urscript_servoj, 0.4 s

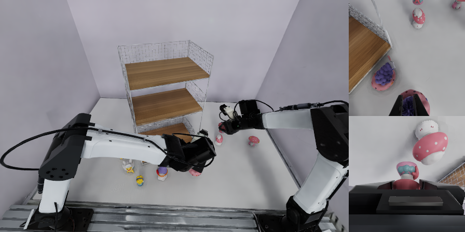R joints 15 102 59 -5 -13 -14, 425 -241 92, 56 39 -73, -57 82 1, 38. L joints -77 118 92 -30 -30 -38, 209 -79 132, 61 -35 -71, -50 -87 0, 13. Camera -162 16 672, 75 0 -66, 3 -100 2
servoj([0.2675, 1.7819, 1.0306, -0.0931, -0.2321, -0.2430]) # right
rq_move(157) # right
servoj([-1.3353, 2.0516, 1.5993, -0.5154, -0.5165, -0.6718]) # left
rq_move(221) # left

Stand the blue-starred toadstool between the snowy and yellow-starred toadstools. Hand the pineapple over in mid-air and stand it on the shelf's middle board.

servoj([0.2202, 1.6251, 0.8026, 0.0417, -0.0791, -0.0789]) # right
rq_move(254) # right
rq_move(255) # left
